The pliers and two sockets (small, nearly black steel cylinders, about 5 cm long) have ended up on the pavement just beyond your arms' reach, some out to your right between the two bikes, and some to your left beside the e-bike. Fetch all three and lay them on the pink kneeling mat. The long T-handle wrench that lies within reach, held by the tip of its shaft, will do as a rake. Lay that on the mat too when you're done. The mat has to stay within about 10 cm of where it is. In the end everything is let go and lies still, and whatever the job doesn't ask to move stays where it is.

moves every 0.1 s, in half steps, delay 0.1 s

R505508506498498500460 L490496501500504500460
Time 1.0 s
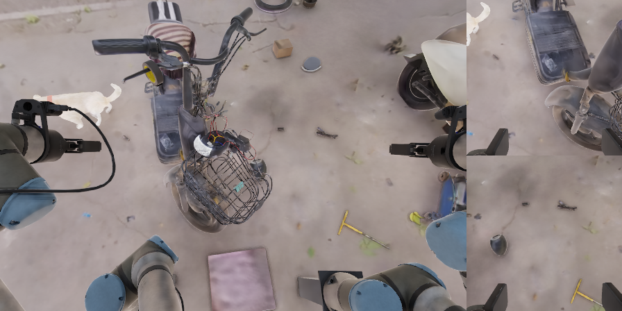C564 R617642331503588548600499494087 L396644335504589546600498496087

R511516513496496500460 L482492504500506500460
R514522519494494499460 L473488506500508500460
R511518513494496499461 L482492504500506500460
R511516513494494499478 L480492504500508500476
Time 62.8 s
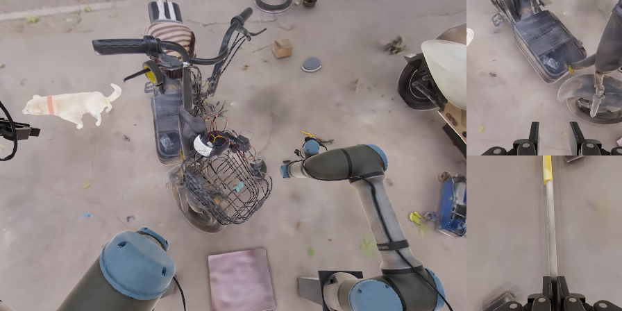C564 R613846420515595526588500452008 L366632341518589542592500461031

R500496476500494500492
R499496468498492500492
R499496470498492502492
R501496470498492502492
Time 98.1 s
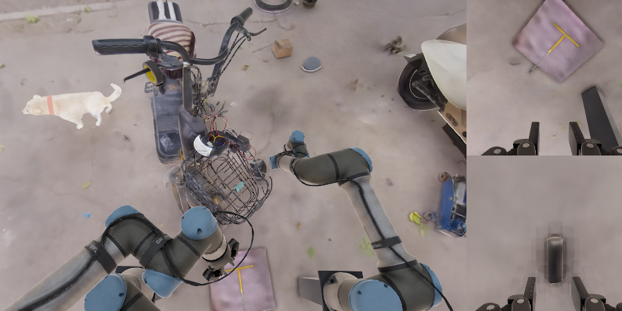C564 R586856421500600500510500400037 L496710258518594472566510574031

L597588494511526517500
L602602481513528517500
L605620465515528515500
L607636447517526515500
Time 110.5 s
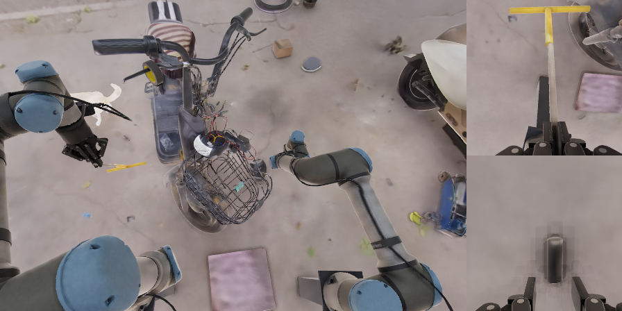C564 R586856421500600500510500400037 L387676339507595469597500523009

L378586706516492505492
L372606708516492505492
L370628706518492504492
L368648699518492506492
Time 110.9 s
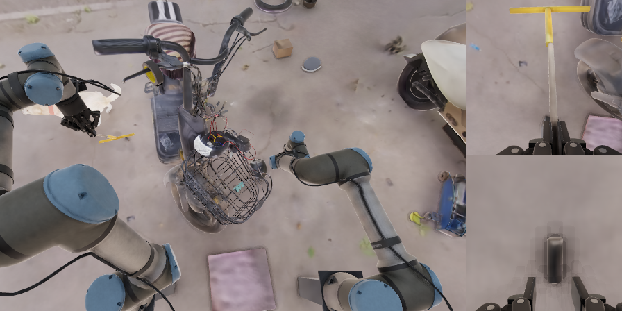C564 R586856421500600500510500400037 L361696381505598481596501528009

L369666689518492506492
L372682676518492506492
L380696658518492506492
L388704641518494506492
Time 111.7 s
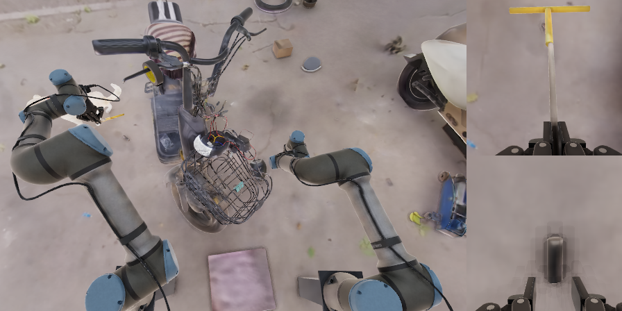C564 R586856421500600500510500400037 L323761432499600501593501536009

L444676547514496503492
L455658534512496503492
L466636523510496505492
L475610516508496503492
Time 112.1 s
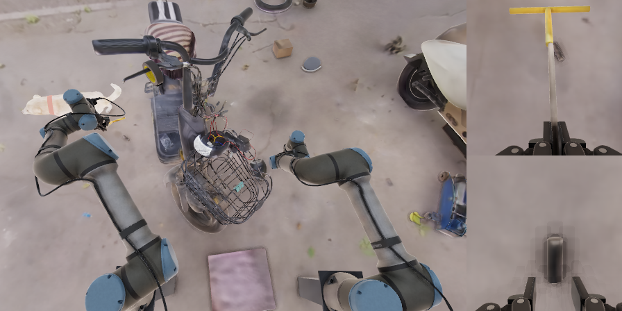C564 R586856421500600500510500400037 L313793441496599510592500538009

L483580509
L488548505
L494522501
L498506502
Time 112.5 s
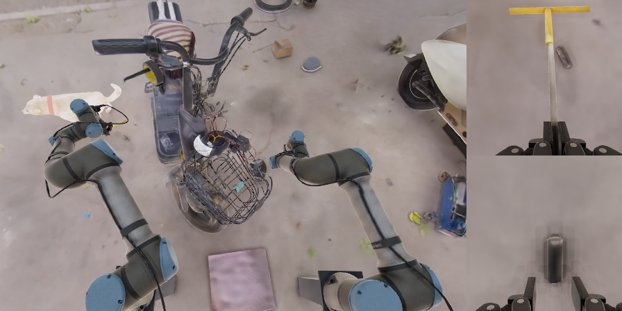C564 R586856421500600500510500400037 L310806442495599512592500540009

hold
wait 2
L503512492
L505520486
L508528481
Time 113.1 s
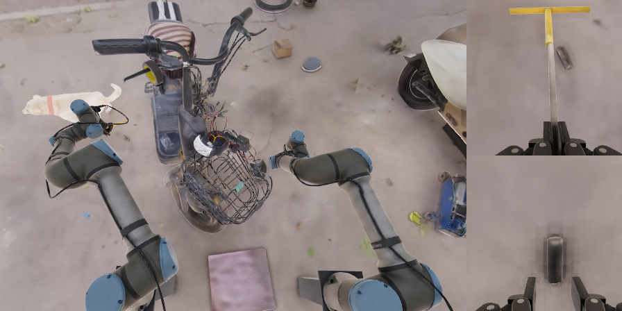C564 R586856421500600500510500400037 L310808442495599512592500540009

L506522482
L503514488
L501512488
L503514488
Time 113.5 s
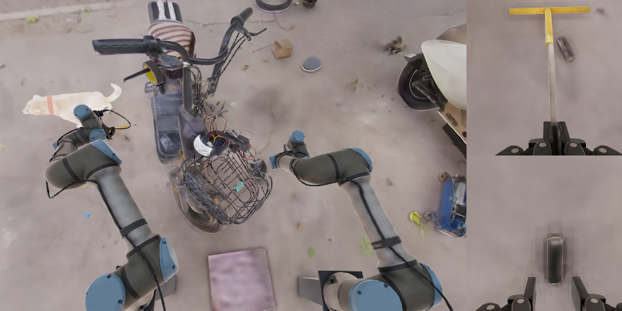C564 R586856421500600500510500400037 L311812438495599512592500540009

L506522482
L505522484
L501514488
L501514494
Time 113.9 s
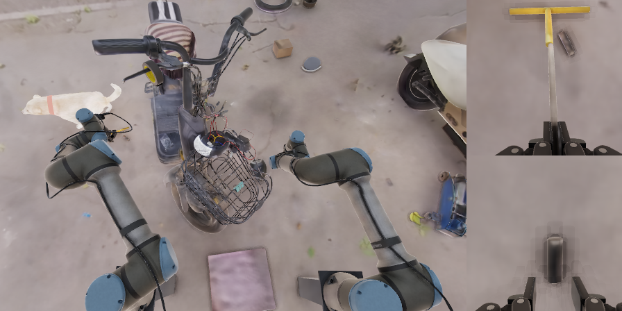C564 R586856421500600500510500400037 L312817435495599512592500540009

L500516496
L503522490
L505522484
L508520481
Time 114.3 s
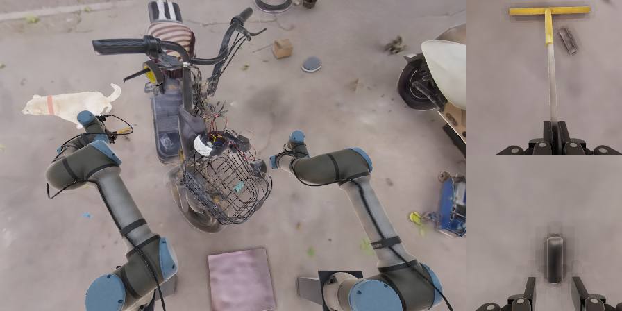C564 R586856421500600500510500400037 L313820434495599512592500540009

L508518483
L508518483
L508520481
L508520481
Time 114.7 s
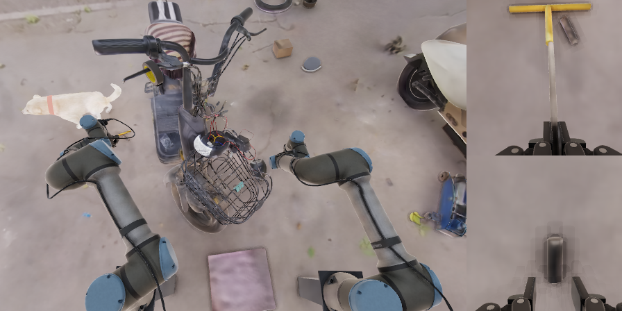C564 R586856421500600500510500400037 L314824431495599512592500540009

L508520481
L508510477
L510504473
L511496471
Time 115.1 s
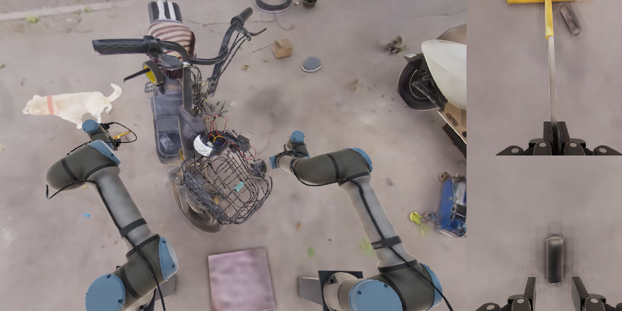C564 R586856421500600500510500400037 L317827426495599512592500540008

L510496473
L511494471
L513496471
L513496471
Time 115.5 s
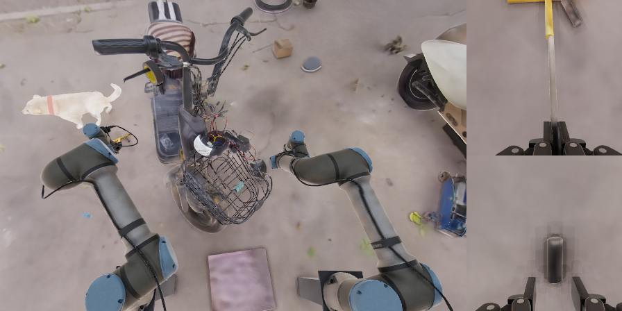C564 R586856421500600500510500400037 L319827421495599512592500540008

L508496483
L506494482
L506494478
L511496471
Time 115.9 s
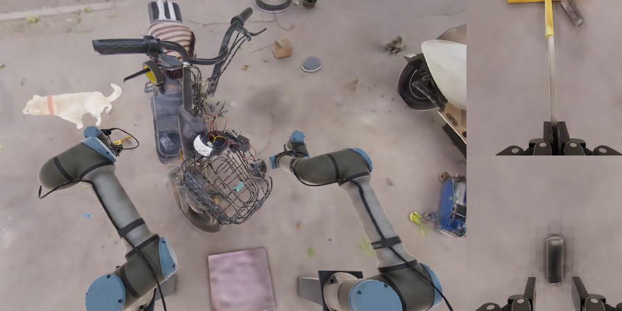C564 R586856421500600500510500400037 L320827417495599512592500540008

L511496471
L512496473
L511494471
L510496473
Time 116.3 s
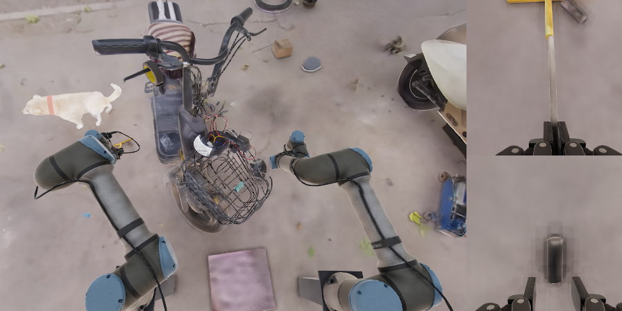C564 R586856421500600500510500400037 L323827411495599512592500540008

L506496480
L508496483
L508496479
L513496471
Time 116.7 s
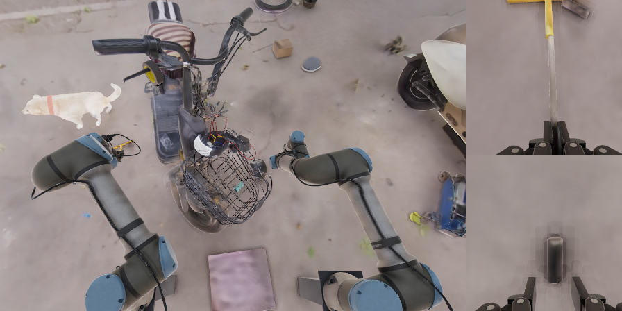C564 R586856421500600500510500400037 L325827407495599512592500540008

L511496471
L513494471
L511494471
L511496471
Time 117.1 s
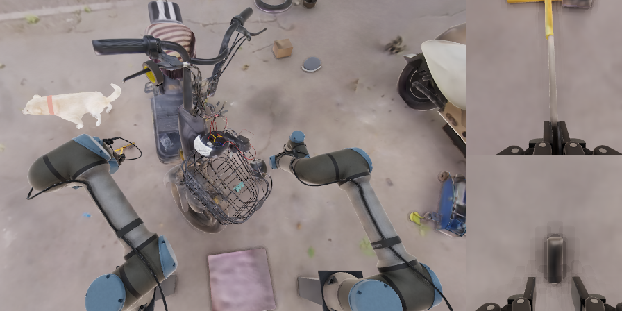C564 R586856421500600500510500400037 L327827402495599512592500540008

L506496482
L508496483
L508496479
L513496471
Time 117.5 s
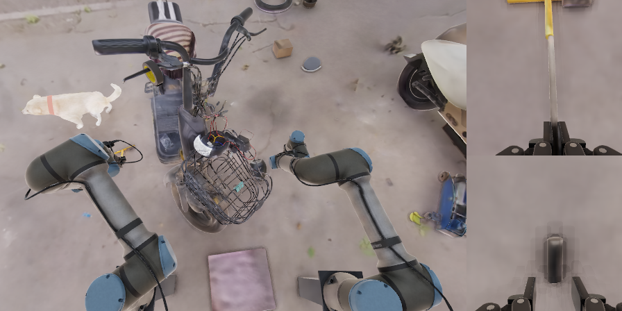C564 R586856421500600500510500400037 L329827397495599512592500540008

L510496473
L512496473
L511496471
L511496471
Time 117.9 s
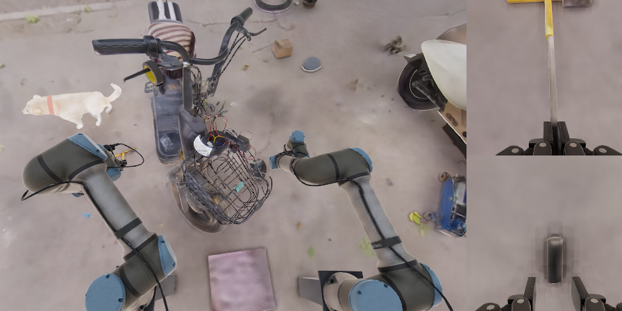C564 R586856421500600500510500400037 L331827392495599512592500540008

L506496480
L508496483
L508496479
L513496471
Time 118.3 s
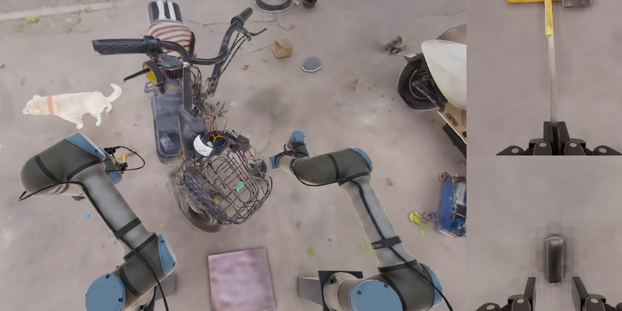C564 R586856421500600500510500400037 L333827388495599512592500540008

L511496471
L513496471
L511496471
L511496471
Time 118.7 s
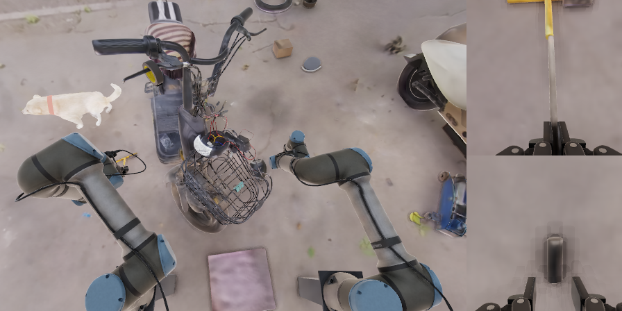C564 R586856421500600500510500400037 L336827382495599512592500540008

L506496482
L508496483
L508496479
L513496471
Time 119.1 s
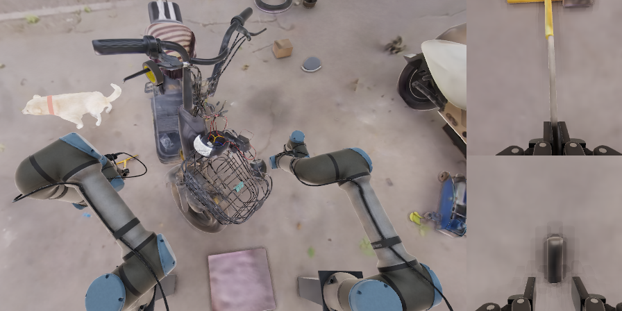C564 R586856421500600500510500400037 L338827377495599512592500540008

L511496471
L512496473
L511496471
L510496473
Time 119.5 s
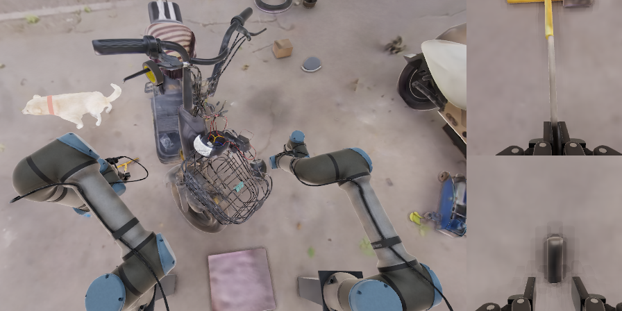C564 R586856421500600500510500400037 L340827372495599512592500540008

L506496480
L505496486
L505496488
L505496486
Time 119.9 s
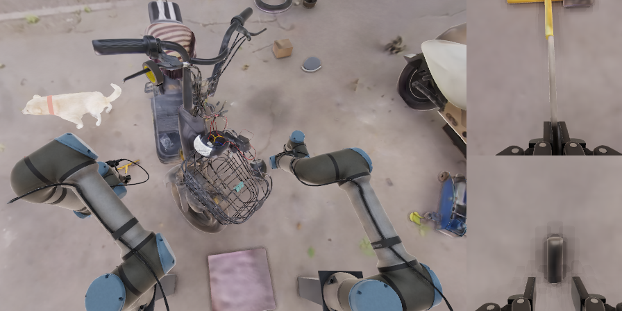C564 R586856421500600500510500400037 L341827369495599512592500540008

L503496488
L503496492
L501498494
L495482510
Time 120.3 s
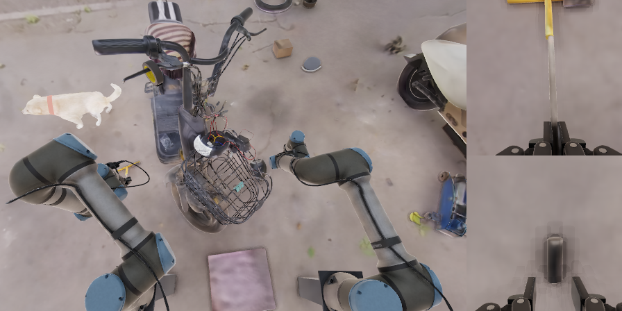C564 R586856421500600500510500400037 L342827367495599512592500540008

L488468523
L483440539
L480422544
L487400529
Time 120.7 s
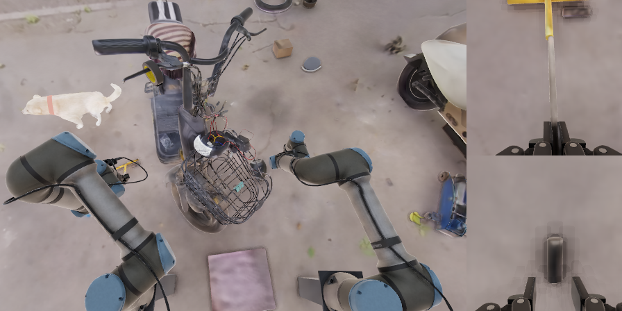C564 R586856421500600500510500400037 L340821371495599512592500540008

L497392510
L507394485
L510400477
L510420475
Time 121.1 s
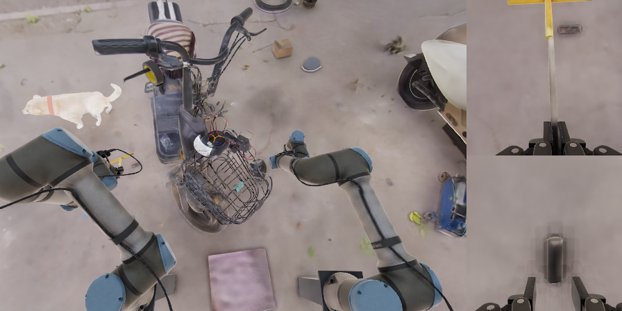C564 R586856421500600500510500400037 L340802372495599512592500540008

L508434479
L503466488
L500484496
hold
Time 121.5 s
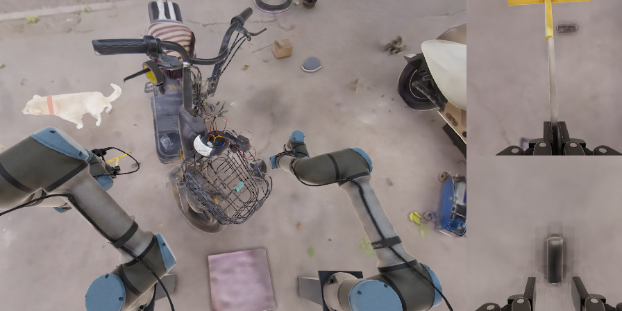C564 R586856421500600500510500400037 L341792368495599512592500540008

hold
L517484491496494498492
L534468481492486497492
L559444465488476495492
L574430458487470493492
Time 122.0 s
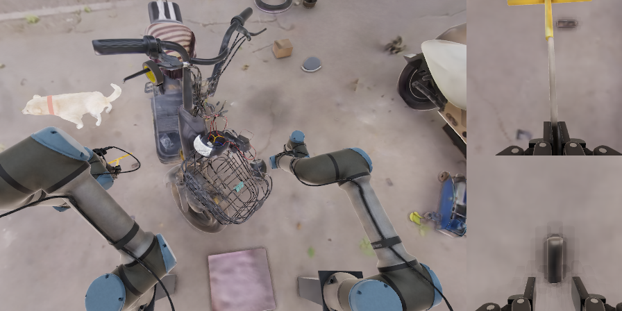C564 R586856421500600500510500400037 L345789366496600509589500545008

L586420453485464489492
L586418453485462489492
L588420451485462489492
L588418451487464489492
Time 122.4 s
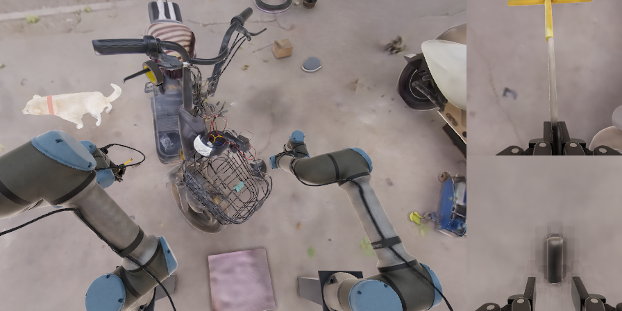C564 R586856421500600500510500400037 L360775358502600499577499564008

L590418454489462489492
L588418453491462489492
L590420454491460489492
L588420451491462489492
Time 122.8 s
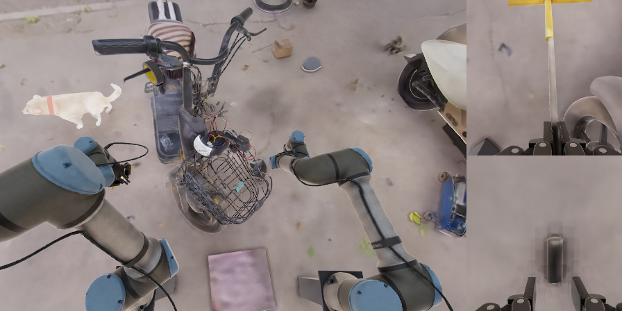C564 R586856421500600500510500400037 L376760349510599493560500580008

L590420452493460489492
L590420452495460488492
L590420452497458488492
L588422451497460490492
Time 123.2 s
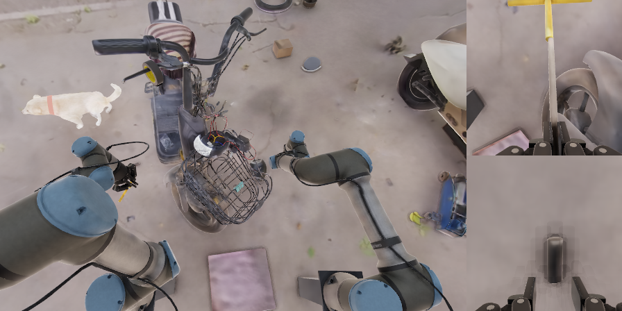C564 R586856421500600500510500400037 L393745340519598492537500593008

L588422451497460490492
L588422451497460490492
L588420451499458490492
L589422449499458492492
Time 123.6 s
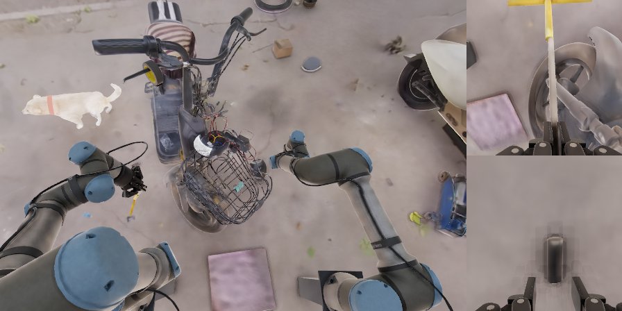C564 R586856421500600500510500400037 L411729330528596497509500600008

L589422449501458492492
L587422447501458492492
L587422447501458492492
L587422447501458494492
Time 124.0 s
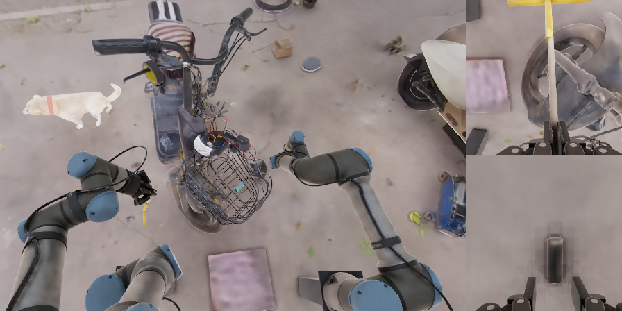C564 R586856421500600500510500400037 L425716322532595505485500599008

L585422447503458494492
L585422445503458494492
L583422445503458494492
L585422445503458494492
